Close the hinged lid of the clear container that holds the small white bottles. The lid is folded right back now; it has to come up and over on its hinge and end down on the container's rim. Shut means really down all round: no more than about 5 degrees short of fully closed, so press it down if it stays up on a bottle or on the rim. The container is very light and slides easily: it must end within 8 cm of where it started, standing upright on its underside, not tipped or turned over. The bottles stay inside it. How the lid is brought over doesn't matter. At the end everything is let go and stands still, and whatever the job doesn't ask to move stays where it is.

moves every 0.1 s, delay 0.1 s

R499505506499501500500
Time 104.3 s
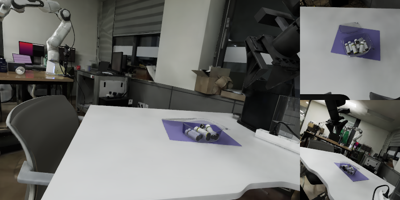C511 R574505361486566573597496522073

R497510512498501501500
R494523527495501500486
R492537538492501499486
R490551550488501498481
R490557555487501498489
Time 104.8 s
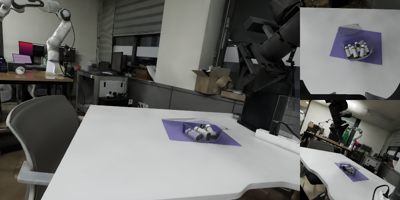C511 R572508368486566574597496522056

R489558562488501498478
R488560564488501498489
R487559564488500498478
R487559562488500499492
R490555552489500499486
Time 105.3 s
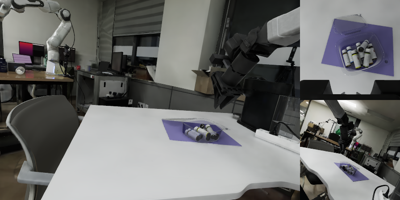C511 R566531398489578562598496522015

R491552546489500499500
R494542532491500499491
R495533523493500500500
R498524509494500500500
R500518503496500500500
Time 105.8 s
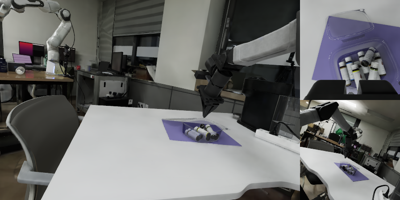C511 R563544415491583555598496522000

R501518497495500500500
R502519496495500500500
R502519496495500500500
R502519496495500500500
R501518496495500500500
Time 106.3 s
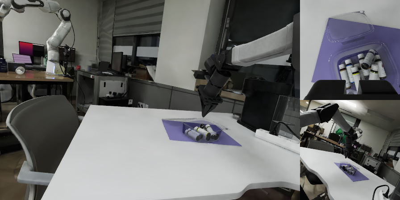C511 R563545416491583555598496522000

R501514496496500500500
R500506498
hold
R500498500
hold
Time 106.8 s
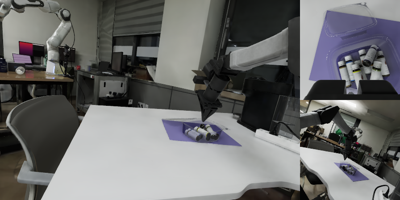C511 R563549415491585552597497522000

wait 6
R500507500
R500516499
R500529498499500500500
R501541493496500499500
R501535493496500499500
R501530493496500499500
R505524486496500499500
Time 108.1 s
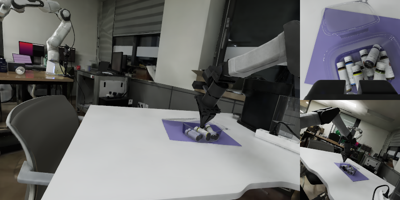C511 R563556415491584553597497522000

R509519480497500499500
R516513466497500499500
R520496461
R520490461
R517493467
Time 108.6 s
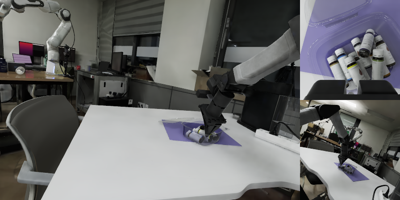C511 R567563407491586551598497521000

R508482481502499501500
R502470490503499501500
R499458497505499501500
R498451502507499501500
R497458505508499501500
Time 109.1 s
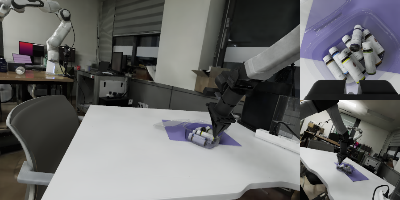C511 R571558399492587549598498521000

R496468507507499501500
R497477505505499501500
R497482503504499501500
R497483503504499501500
R497483503504499500500
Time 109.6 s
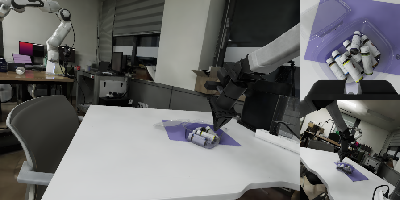C511 R571553399491585552598498521000

R498484503504499500500
R498487503503499500500
R499492502
hold
R500502499
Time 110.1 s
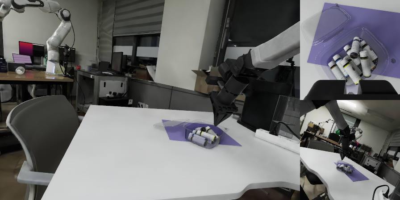C511 R571548401490583555598497521000

R500503499
R501502500
R500502500
R500502500
hold
R500502500
R500502500
hold
R490500496504512501500
R480498493509523501500
R459495483517543500500
R445494473522558498500
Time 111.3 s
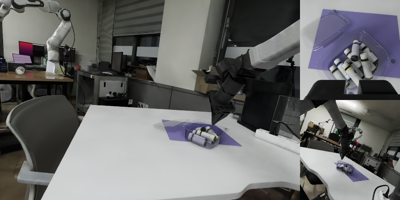C511 R566547401496579561599496511000

R443493473527560495500
R452494477532558492500
R464506502536544490500
R466519522540530488500
R473534535534519485500
